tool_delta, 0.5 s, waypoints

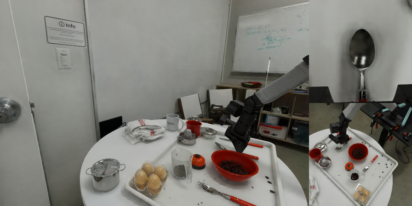R 413 402 644, -23 96 16, 56 0 83, 30. Camera 424, 0 25 97, 100 -1 0

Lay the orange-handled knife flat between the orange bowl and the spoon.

R538525417493514496501
